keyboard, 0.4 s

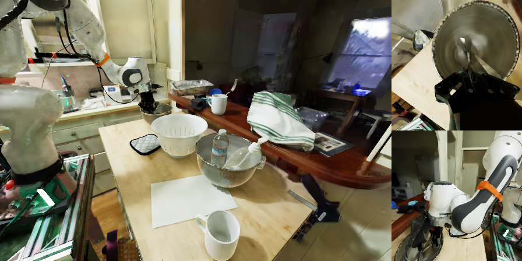R -276 380 951, 9 98 19, 99 -6 -13, 16. Camera 473, 1 46 89, 100 -3 0

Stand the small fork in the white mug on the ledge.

> d1 f2 w1 x1
